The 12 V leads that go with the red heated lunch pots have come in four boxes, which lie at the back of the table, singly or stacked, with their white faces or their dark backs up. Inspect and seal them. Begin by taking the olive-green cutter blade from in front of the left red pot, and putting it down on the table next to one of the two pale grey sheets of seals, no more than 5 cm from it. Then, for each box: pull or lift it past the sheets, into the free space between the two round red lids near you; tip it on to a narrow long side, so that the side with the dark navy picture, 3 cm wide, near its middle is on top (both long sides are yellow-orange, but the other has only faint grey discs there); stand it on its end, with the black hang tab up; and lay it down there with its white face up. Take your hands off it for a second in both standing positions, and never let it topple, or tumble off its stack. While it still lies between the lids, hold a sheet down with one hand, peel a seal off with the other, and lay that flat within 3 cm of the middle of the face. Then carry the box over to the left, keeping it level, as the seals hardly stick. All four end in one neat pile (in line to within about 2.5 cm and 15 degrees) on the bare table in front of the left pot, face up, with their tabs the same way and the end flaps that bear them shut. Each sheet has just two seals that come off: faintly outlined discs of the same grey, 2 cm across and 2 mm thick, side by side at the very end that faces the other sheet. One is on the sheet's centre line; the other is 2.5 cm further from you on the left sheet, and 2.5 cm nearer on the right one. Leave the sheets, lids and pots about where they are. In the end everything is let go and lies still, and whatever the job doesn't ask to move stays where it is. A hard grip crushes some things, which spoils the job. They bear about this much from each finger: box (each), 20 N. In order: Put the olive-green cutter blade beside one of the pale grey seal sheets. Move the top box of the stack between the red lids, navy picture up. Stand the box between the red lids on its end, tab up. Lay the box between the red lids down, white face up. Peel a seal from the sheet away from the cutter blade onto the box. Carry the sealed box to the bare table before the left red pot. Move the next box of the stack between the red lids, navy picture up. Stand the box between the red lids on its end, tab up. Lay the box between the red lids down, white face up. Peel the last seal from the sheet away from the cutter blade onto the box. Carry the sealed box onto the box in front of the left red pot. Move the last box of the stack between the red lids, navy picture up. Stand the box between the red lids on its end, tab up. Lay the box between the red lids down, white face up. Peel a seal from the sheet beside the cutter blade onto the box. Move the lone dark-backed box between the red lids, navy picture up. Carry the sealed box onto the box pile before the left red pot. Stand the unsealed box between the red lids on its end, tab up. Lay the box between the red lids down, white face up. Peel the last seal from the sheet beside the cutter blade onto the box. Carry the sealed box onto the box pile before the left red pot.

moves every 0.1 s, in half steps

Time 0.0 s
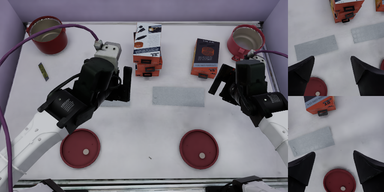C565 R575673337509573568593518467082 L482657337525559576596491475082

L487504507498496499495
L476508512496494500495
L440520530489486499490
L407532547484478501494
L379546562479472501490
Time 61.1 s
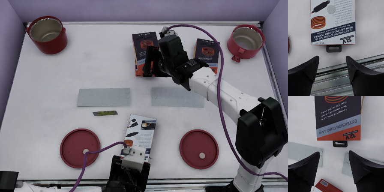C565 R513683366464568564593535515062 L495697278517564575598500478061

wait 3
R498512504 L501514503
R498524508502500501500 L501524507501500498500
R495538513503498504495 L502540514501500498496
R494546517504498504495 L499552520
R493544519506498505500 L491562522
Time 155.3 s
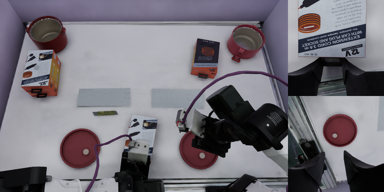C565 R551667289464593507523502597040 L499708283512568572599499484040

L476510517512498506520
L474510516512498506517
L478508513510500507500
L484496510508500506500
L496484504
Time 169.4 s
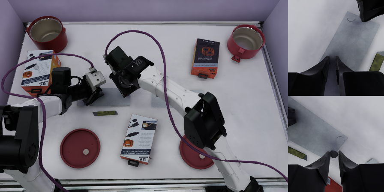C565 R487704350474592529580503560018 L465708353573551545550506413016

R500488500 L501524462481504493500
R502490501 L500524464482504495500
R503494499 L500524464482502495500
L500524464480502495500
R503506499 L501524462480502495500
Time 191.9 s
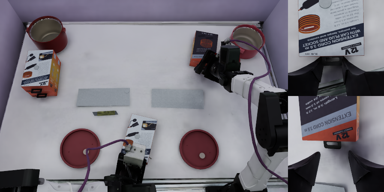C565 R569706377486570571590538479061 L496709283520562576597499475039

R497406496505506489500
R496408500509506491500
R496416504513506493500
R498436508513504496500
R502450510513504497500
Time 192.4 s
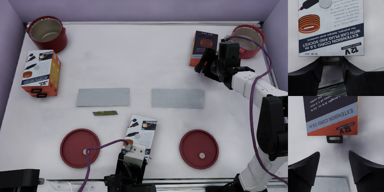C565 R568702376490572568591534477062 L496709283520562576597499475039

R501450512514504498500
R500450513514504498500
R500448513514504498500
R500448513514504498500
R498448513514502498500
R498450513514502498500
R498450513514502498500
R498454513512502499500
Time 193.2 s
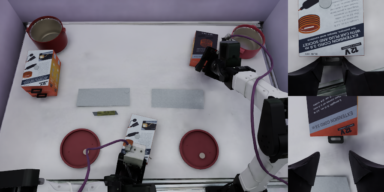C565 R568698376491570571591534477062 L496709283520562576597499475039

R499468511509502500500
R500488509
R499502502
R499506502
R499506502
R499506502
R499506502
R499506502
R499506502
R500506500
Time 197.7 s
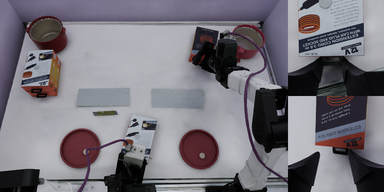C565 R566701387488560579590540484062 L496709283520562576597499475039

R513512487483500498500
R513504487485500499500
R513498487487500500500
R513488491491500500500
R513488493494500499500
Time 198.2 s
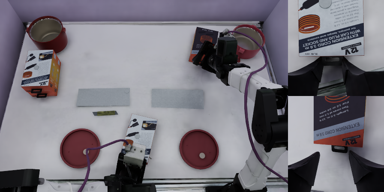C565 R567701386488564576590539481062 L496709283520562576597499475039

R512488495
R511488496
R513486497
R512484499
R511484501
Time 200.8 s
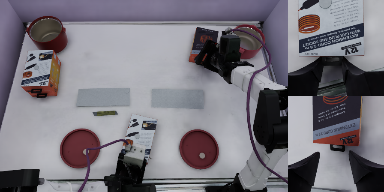C565 R568699386488565575590538481062 L496709283520562576597499475039

R499536511
R499544511
R501550507
R499550506
R502546505
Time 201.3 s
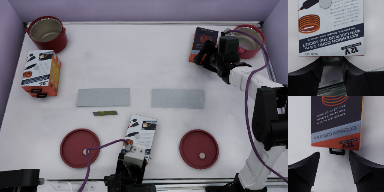C565 R568702387488564576590539481062 L496709283520562576597499475039

R499546506
R500544504
R500544504
R501542503
R501538503
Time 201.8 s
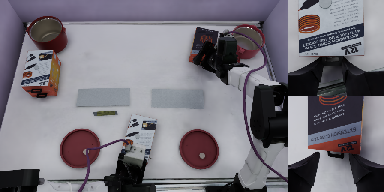C565 R568704388488564576590539481062 L496709283520562576597499475039

R502534501
R503532499
R503530499
R501532498
R501532498
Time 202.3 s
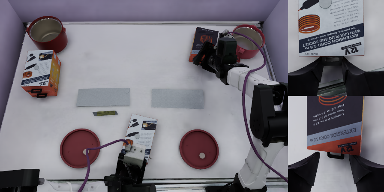C565 R568705389488564576590539481062 L496709283520562576597499475039

R499530497
R502520496
R501518494
R502520492494500499500
R500520491493500501500
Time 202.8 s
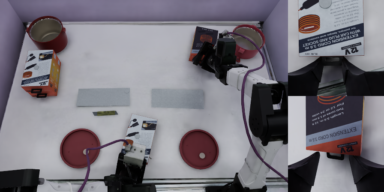C565 R568706390488563577590539482062 L496709283520562576597499475039

R503520490493500501500
R501518489493500501500
R499518488493500501500
R499518488493500501494
R500518487493500501494
R501516485493500501491
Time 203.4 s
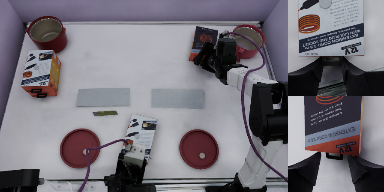C565 R568706390488563577590539482056 L496709283520562576597499475039

R499514484494500499500
R499514484494500499500
R498512486494500499500
R499512488494500499500
R498514490494500499500
R498514490494500499500
R497514492
R497514492494500499500
R497514492
R497514492494500499500
R497514492494498499500
R497514492
R498514490
R498514490494500499500
R497514492494500499500
R498514490494500499500
R499514488494500499500
R498512486494500499500
R499512484494498499500
R500512482494500499500
R498512481494500499500
R498512481494500499500
R500512482494500499500
R498512481494500499500
R498512481494500499500
R498512481494500499500
R500512482494500499500
R500512482494500499500
R500512482494500499500
R497510483494500499494
R496510485494500499494
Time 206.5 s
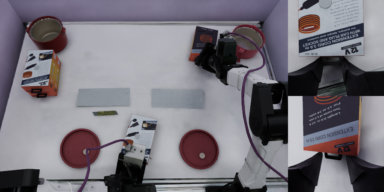C565 R569707390489564576590539481049 L496709283520562576597499475039

R494508486
R493504487
R493504487495498502494
R492504489495498502494
R492504489495498502488
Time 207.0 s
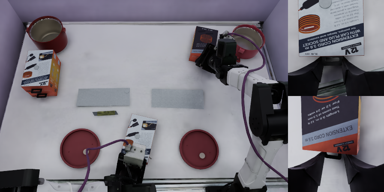C565 R569707389489564576590539481040 L496709283520562576597499475039

R492502489497498501490
R493500492497500501492
R495500493498500499495
R495500493498500499495
R495500493498500499495
R495500493497500501505
R495500493
R495500493
R496500494
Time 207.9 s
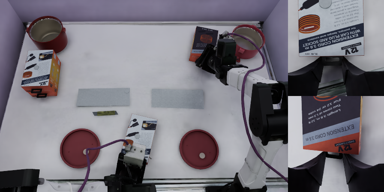C565 R568707389488565575590539480036 L496709283520562576597499475039

R496500494
R498500495
R498500495
R498500495
R498500495
R500500496
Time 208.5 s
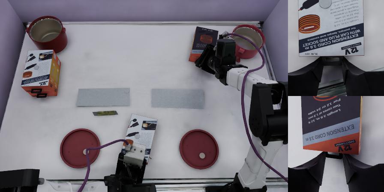C565 R568707388489565575590539480036 L496709283520562576597499475039

hold
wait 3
R501492498 L500492500
R501484498 L500484500
R498462495 L499458502
R498440495 L499434502
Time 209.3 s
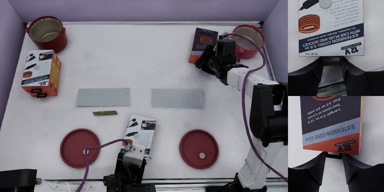C565 R568707386488568572590538479036 L496707283520563576597499475039

R493416487508496493500 L490414511
R488392487517494488500 L477408520500498500500
R477374475528486476500 L443414536499496506500
R469362469539480466500 L423418546499496511500
R460360451549474451500 L403416559498496513500
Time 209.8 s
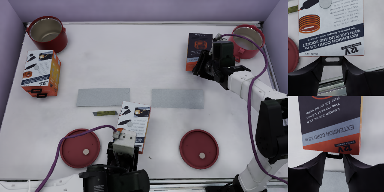C565 R562700373487573567595530487036 L491691289519561577598494480039

R455360439556468443500 L394410563498498513500
R451368433559466436500 L392410567498500513500
R452370435562466435500 L396414564498504513500
R456380437565468434500 L400426561495508513500
R456388437565470434500 L406436562495512513500
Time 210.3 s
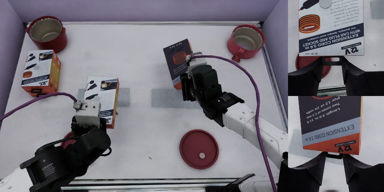C565 R546686345487564576595488527036 L465672305508560580600496493039

R454398436566472437500 L412442563495514511500
R449402436566474441500 L420446565496516507500
R446412434566476444500 L427450569498520504500
R446420430565476447500 L432452573502520501500
R443432426563478451500 L436458582503522499500
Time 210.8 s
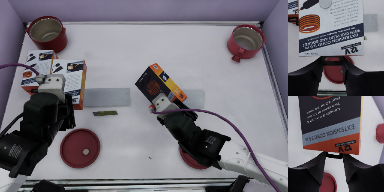C565 R533683321482551584563440550036 L441665317498564576600501502039

R443438422561480455500 L439458590508522497500
R440450420559482458500 L440460597512522495500
R437464417558482460500 L435460602516520495500
R443480426551488465500 L432466607520518497500
R448486434545492473500 L426470611521516499500
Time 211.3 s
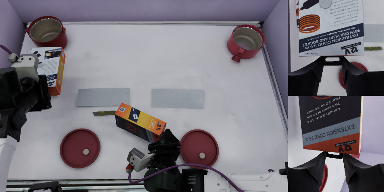C565 R521687299472538588515411544036 L421665330496568573600500505039

R461482458536500491500 L424478610522516500500
R469480473530504504500 L422482611522514500500
R477488493523512516500 L433484601524514501500
R482500504517514524500 L444484593524512501500
R487514512513516527500 L467490575523514503500
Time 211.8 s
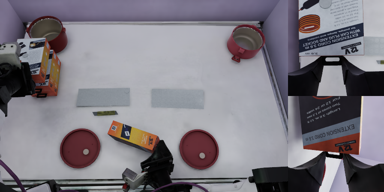C565 R518692292470534589498406535036 L406669342495568573600500507039

R487518512512516529500 L479494563521514502500
R481512511511514532500 L492508552521514502500
R481514511508512529500 L499526542520512501500
R482514509504510527500 L506540532516512499500
R480512508503508524500 L509554522511510496500
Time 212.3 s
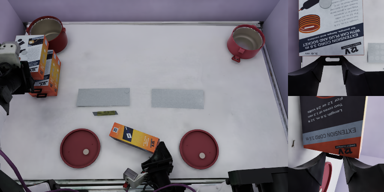C565 R518699293472529592503405531036 L403674347495564577600501505039

R481508506503508521500 L509546522510510498500
R483506507503508520500 L507536521512510499500
R486502506503506517500 L508528520512510499500
R486500506503506517504 L508528520512510499500
R487500507501506516518 L509526518510510498500
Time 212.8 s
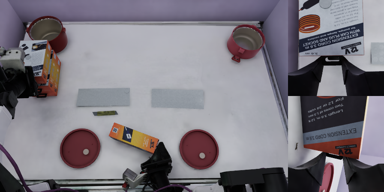C565 R518700293472527592504405530037 L403681347495563577600501505039

R487500507501506516518 L510526516510510498500
R487498507500506518519 L510520516508510497500
R485492508501506521505 L508512515510510498500
R486490506501506521500 L509510513508510497500
R487488504501506521500 L510510512506510496500
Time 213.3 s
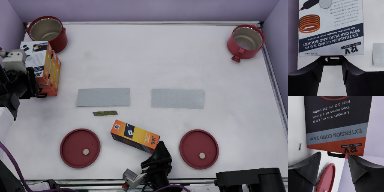C565 R517701293472527592505405530057 L402683348495562578600502505039

R504484493501506516500 L510508512506510496517
R522480487500506513500 L512508513506510496517
R531470482495504515506 L511510510506508496517
R537456480491502518506 L509512505502506496505
R534434481473498531510 L507506499
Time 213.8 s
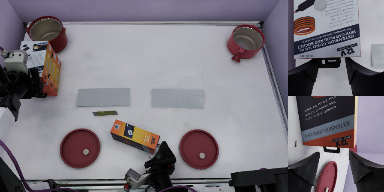C565 R519697291470528591517407534063 L404684349499560580600500501058

R530424484454494542506 L503500499
R517424488434488552510 L500486482
R503430490421482559506 L501474467
R479448496413478561510 L502462447
R459466493410472562506 L505448433
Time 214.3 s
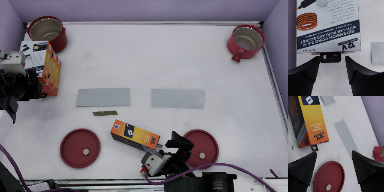C565 R522678293452542577549440563077 L403681346499559581600500501058

R437486491410468562507 L507454441
R417494487411464565500 L510472454
R410502484426464559500 L513498466491500495500
R404500481442466553500 L511508474491500495500
R409498481463472542500 L506504479492498498500
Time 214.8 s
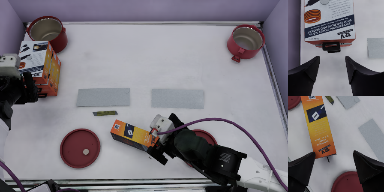C565 R515683298434555551555489583081 L403676341500558581600500500058

R419496484481478533500 L505502482494498499500
R444488487492484525500 L505500482
R462478492497488519500 L504498484
R475474492501492516500 L505498487
R481480493500492513500 L502496492
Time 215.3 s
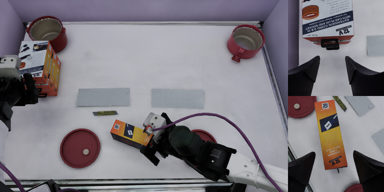C565 R508684297427552544551498586081 L404676340500560580600499500058

R486482493499494511500 L500500496
R488484494500494509500
R490488493499496506500
R494490495500496504500
R496494498
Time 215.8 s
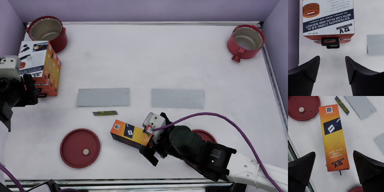C565 R506682297424550542549501587081 L404677339499560580600500501058

R498494499
R500496500
hold
hold
hold
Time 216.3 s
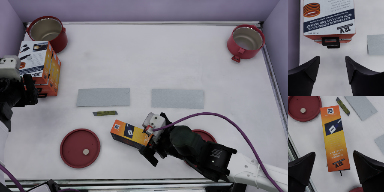C565 R506682296423549541548501588081 L404677339499560580600500502058

hold
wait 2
R509508500500492500500
R519514498502482501500
R524526497502474501495
R523534494502468501495
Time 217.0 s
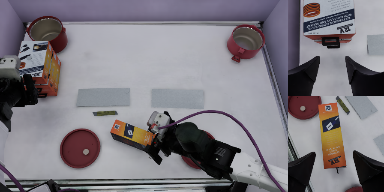C565 R509683298421548538544502590079 L404677339499560580600500502058

R507538490503472499491
R495540488503478499494
R485544490504484500491
R484550492503488499494
R487548495503492499500
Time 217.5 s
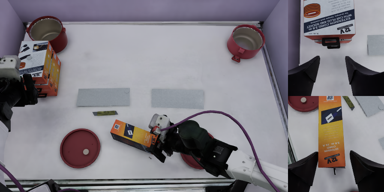C565 R510691298418548532538503593067 L404676339499560580600500502058

R486538497503494499500
R487522498504494500500
R489516495504494500500
R495512493503494499494
R497514492502494496494
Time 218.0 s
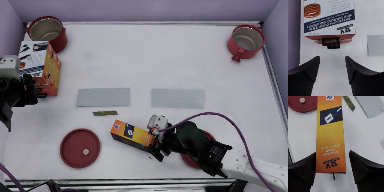C565 R508692298417546532537502593063 L404676339499560580600500502058

R500518491500494496488
R500518491500494496488
R500518491500496496488
R501512494500496496491
R501508494499498497493
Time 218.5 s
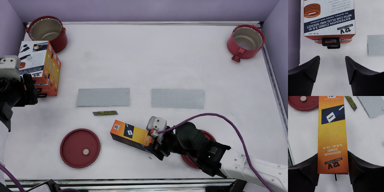C565 R508693298417546531535501594050 L404676339499560580600500502058

R502508496499500497494
R502500496499500497494
R504492497497500496504
R505474498500496491500
R504454500504492484500
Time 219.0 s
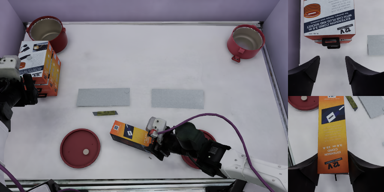C565 R508693297417548530534500594050 L404676339499560580600500502058

R505432503513476466500
R501412507523462451500
R498402508532448438500
R504412502535440426500
R514444494535436412500
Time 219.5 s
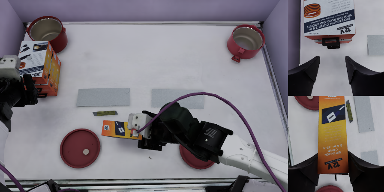C565 R502675300426565519506478597050 L404676339499560580600500502058

R527464491537436404500
R535472493539436401500
R537470494542438403500
R536474496544438404500
R538476497546438404500
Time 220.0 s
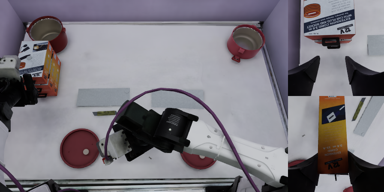C565 R498671297462591513452468581050 L404676339499560580600500502058

R538484499548438405500
R538486501549438404500
R538492504550440406500
R533492506550440411500
R537496512542452425500
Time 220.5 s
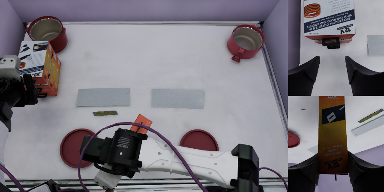C565 R496676291502596529412488546050 L404676339499560580600500502058

R534492517538462438500
R531490522529478461500
R526492524523488476500
R527498522517494484500
R526506520513498487500
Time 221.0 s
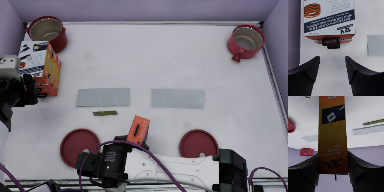C565 R498680292515591540405501533050 L404676339499560580600500502058

R521500517511500492500
R518498518509502496500
R518498518506502496500
R517496515504502496500
R517494515503504495529
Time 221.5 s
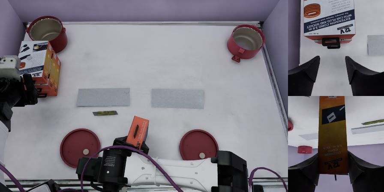C565 R498681291514589543405501530052 L404676339499560580600500502058

R518494513502504496529
R521492513503504495523 L522496491491494491500
R523492512501504494500 L543492481481486484500
R518488505504502493500 L590482460459472470500
R513486496505500494500 L620466444442458460500
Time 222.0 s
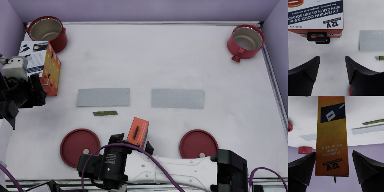C565 R498682293515589543405501532078 L413678337503569573599491505058

R500482469513496493500 L640448432431444454500
R491478446519492494500 L643458413419434448500
R482474426524488492500 L644478393406428446500
R474474418529488492500 L644484384400426445500
R490470435524502501494 L649476383399426447500
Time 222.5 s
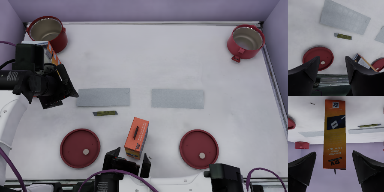C565 R495681280515585550403503523077 L444671327514591539586470540058

R514466451516514508494 L653466384402426446500
R557456457501544525488 L660456388403428444500
R591446454488566541492 L665450391404430442500
R623440452476588557488 L667444401405432443500
R646436451464602567492 L668440408408434442500
